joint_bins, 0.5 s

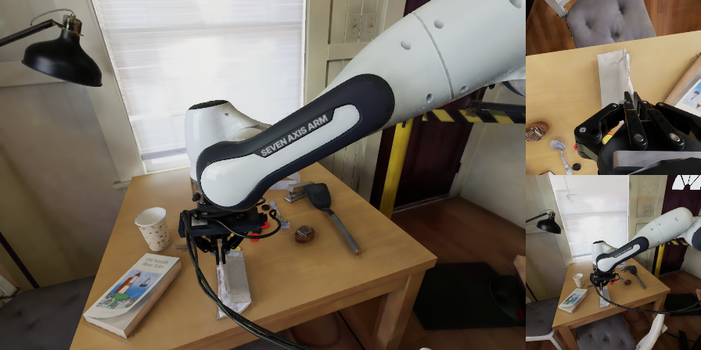R joints 11 50 -4 -72 6 125 60, 759 126 114, 5 6 -100, 80 59 7, 9. Camera 469 435 536, 42 -78 -47, -89 -45 -6

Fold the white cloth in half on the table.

124 150 137 136 142 172 124 0
